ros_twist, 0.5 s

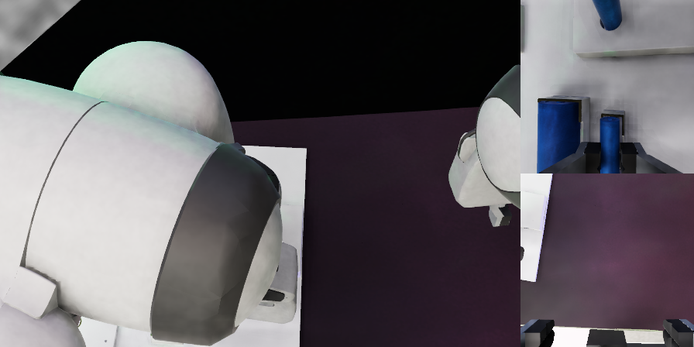R 325 -255 303, -4 0 -100, -1 -100 0, 78. L 404 78 35, 4 19 -98, -18 -96 -19, 13. Camera -113 78 968, 61 -8 -79, -13 -99 0

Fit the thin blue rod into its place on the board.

right_twist: {linear: {x: 0.000, y: 0.000, z: 0.000}, angular: {x: 0.00, y: 0.00, z: 0.00}}
right_gripper: {position: 0.078}
left_twist: {linear: {x: 0.000, y: -0.001, z: -0.005}, angular: {x: 0.00, y: 0.00, z: 0.00}}
left_gripper: {position: 0.025}
